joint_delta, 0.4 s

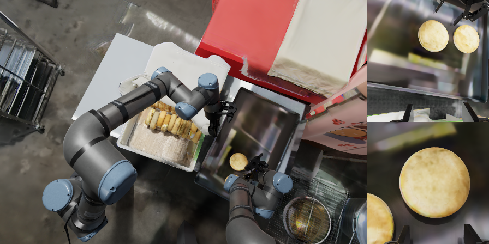R joints -85 -128 -119 -18 104 -73, 536 -322 49, 6 26 -96, 98 -22 0, 63. L joints -101 -126 -84 -70 64 62, 584 -68 219, -25 -41 -88, -90 -25 37, 58. Camera 321 -58 1346, 18 12 -98, 56 -83 0

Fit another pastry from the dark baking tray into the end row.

R500500500500500500499 L449447597430428233501
